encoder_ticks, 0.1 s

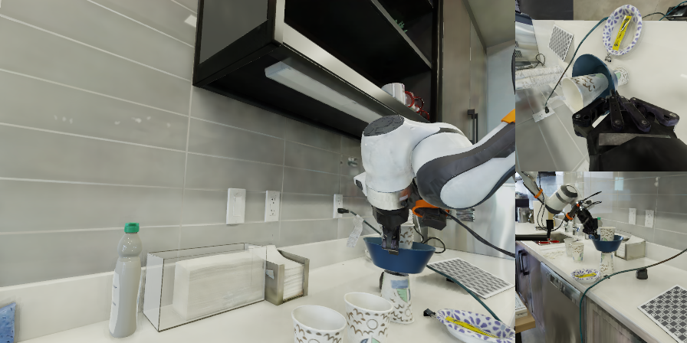R joints -11 -10 5 -137 -52 131 15, 509 -168 189, 17 -63 -76, -20 73 -65, 4. Camera 237 531 316, 75 -65 7, -66 -75 6
1928,1934,2105,492,1452,3533,2214,4

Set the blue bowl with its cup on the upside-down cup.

1927,1952,2109,494,1438,3534,2236,0
